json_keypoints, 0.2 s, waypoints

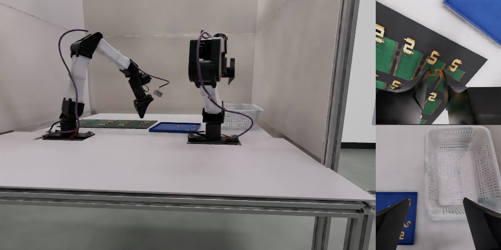R 233 -332 236, 90 -7 -43, -8 -100 0, 94. L 291 69 56, 13 -36 -93, -89 -45 4, 27. Camera -890 -273 226, 98 8 -18, 8 -100 0
{"right": {"points": [124.9, -323.6, 288.1, 237.2, -274.7, 236.5, 228.6, -388.6, 236.3]}, "left": {"points": [274.5, 111.7, 166.7, 269.7, 58.6, 56.6, 311.5, 79.6, 54.7]}}

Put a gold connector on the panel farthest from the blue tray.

{"right": {"points": [125.0, -324.1, 288.5, 236.7, -274.3, 236.6, 229.0, -388.1, 236.2]}, "left": {"points": [283.1, 151.8, 178.0, 295.4, 100.3, 68.5, 327.8, 124.1, 68.3]}}
